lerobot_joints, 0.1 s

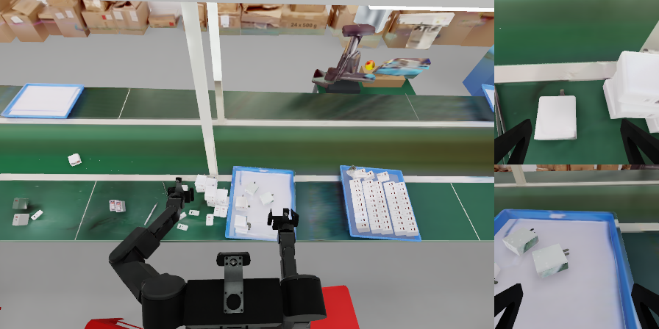R joints 4 4 -1 -106 -5 -1 31, 447 -223 116, 94 0 -33, 0 -100 -2, 99. L joints 39 -38 -56 79 58 28 -25, 590 274 91, 81 -5 -58, -6 -100 0, 82. Camera -116 -16 1338, 57 -3 -82, -2 -100 2
{"right_j1.pos": 3.7, "right_j2.pos": 4.0, "right_j3.pos": -0.8, "right_j4.pos": -105.7, "right_j5.pos": -5.2, "right_j6.pos": -0.9, "right_j7.pos": 31.1, "right_grip.pos": 99, "left_j1.pos": 38.8, "left_j2.pos": -37.6, "left_j3.pos": -56.0, "left_j4.pos": 78.9, "left_j5.pos": 57.7, "left_j6.pos": 28.4, "left_j7.pos": -25.1, "left_grip.pos": 82}

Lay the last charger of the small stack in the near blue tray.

{"right_j1.pos": 3.5, "right_j2.pos": 3.7, "right_j3.pos": -0.7, "right_j4.pos": -105.8, "right_j5.pos": -4.9, "right_j6.pos": -1.0, "right_j7.pos": 31.3, "right_grip.pos": 99, "left_j1.pos": 37.2, "left_j2.pos": -37.5, "left_j3.pos": -53.7, "left_j4.pos": 75.6, "left_j5.pos": 57.3, "left_j6.pos": 25.5, "left_j7.pos": -24.5, "left_grip.pos": 83}
